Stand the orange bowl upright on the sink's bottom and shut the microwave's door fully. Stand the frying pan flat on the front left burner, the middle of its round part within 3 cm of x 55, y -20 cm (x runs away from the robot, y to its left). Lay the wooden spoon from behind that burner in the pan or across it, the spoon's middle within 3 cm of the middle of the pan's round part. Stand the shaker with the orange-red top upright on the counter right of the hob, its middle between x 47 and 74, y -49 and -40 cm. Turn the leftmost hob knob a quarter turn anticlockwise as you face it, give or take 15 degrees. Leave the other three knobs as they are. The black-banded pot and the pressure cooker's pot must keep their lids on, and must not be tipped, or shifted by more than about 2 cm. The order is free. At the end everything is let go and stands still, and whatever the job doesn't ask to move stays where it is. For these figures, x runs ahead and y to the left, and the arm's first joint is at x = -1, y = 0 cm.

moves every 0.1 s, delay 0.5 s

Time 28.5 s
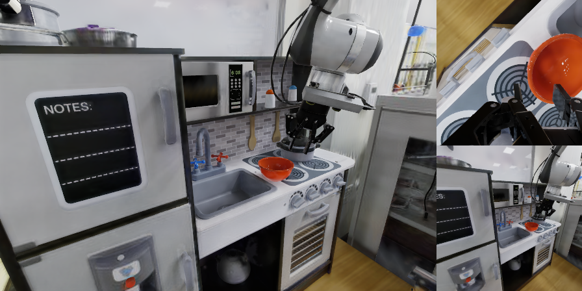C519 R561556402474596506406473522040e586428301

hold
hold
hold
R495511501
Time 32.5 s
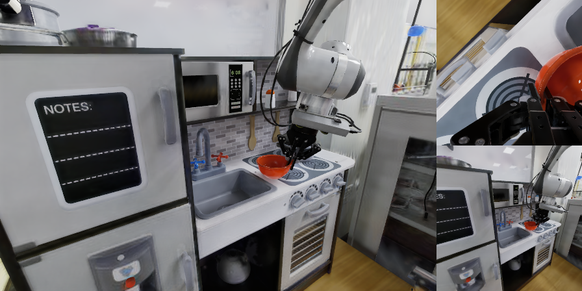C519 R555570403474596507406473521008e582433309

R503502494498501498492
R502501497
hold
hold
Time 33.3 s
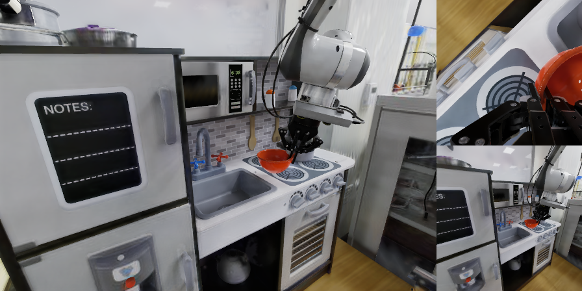C519 R556565401475597506406474521008e583430305

hold
R488500497500499500492
R475500493500498500492
R455499487500496500492
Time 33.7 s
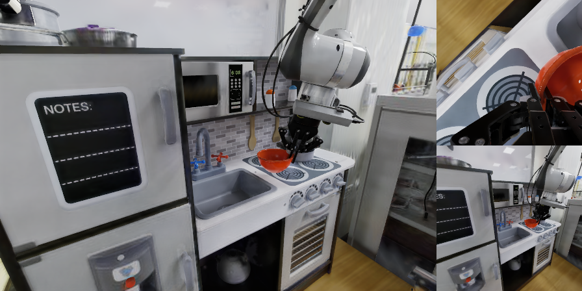C519 R555564401475597506406474522008e583430305

R441499483500495500492
R429499480500494500492
R425499480501494500492
R432510484502495500492
R440520490502496500492
R462539499502497500492
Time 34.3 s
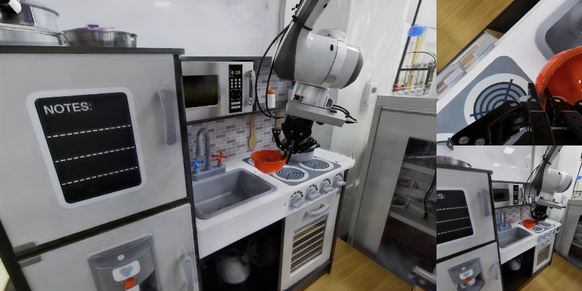C519 R550564400475597505405474520008e582430305

R479555506
R491560512
R494558515
R493545515502500503492
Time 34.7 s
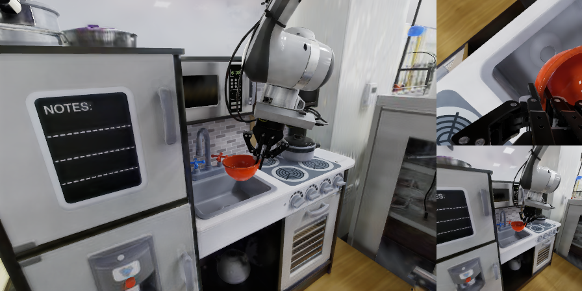C519 R526564390475597502404475513008e576431303

R492533515502500504492
R492524515502500504492
R492519514502500503492
R493514513502499503492
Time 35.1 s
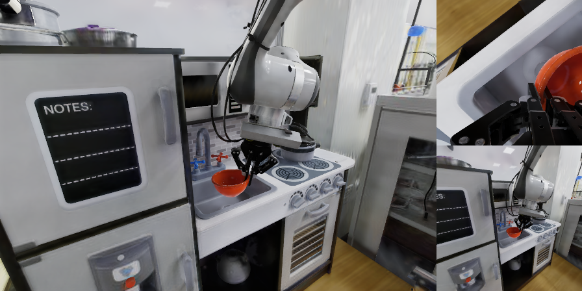C519 R520576387477597501403477511008e571435308

R493511511502499503492
R493509511502499503492
R493508511502499503492
R494508511502499503492
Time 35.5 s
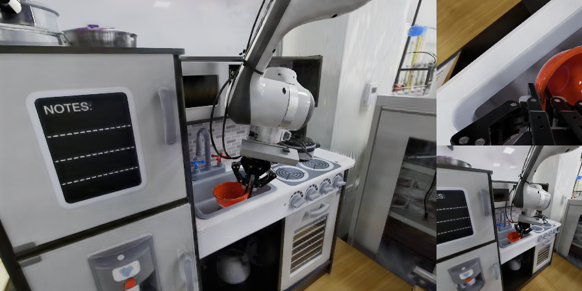C519 R520585388477597502403477512008e568440313

R494508510502499503492
R495508509501499503492
R497506506
R498504504
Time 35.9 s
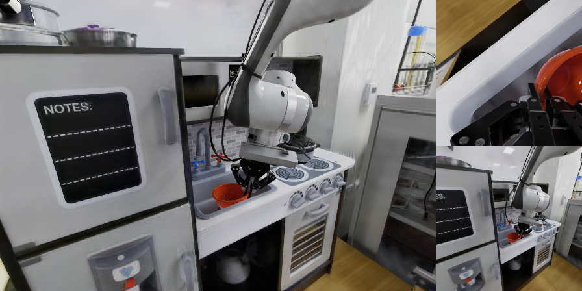C519 R520586388477597501403477512008e568441314

hold
hold
R500497498
R500497498
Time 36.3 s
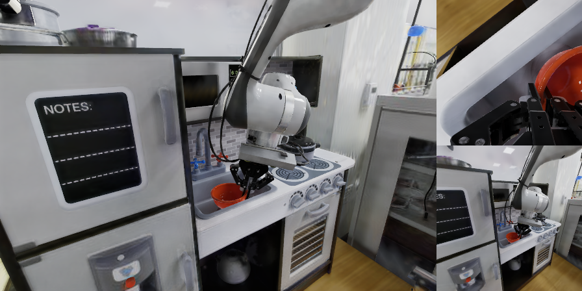C519 R519587390475597503404475511008e567442316

R501498498
R502498498
R502498498
R502498498
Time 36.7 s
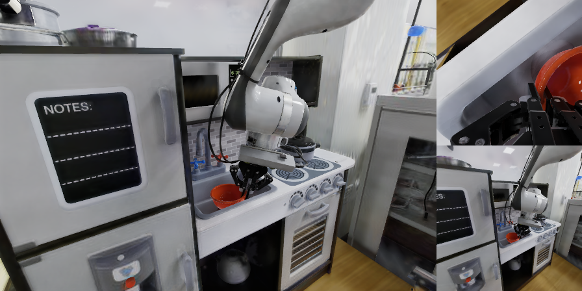C519 R518589392474597503404474511008e568443318

R502498498
R502498498
R502498498500500500518
R502498498500500500518
R502498498500500500517
R502499497500500499507
R502500498
R501501498
hold
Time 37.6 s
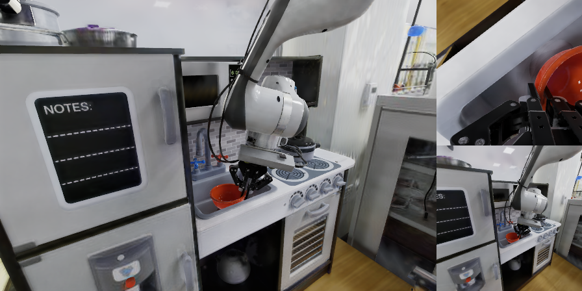C519 R518588392474597503404474511009e568443318

hold
hold
hold
hold
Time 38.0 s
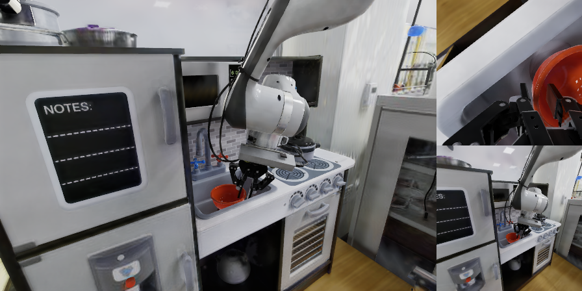C519 R518588391474597503404474511026e568443317

R501487501
R503473500
R505455498
R508442493
R510430483498503500500
R511423474498504500500
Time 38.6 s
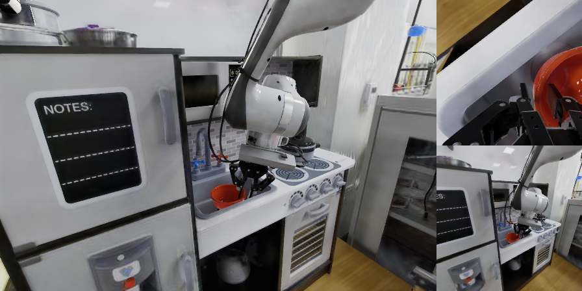C519 R519588391474597503404474510026e568442316

R513418464498505500507
R514416458498506499507
R514415455498506499508
R514415455498506499500
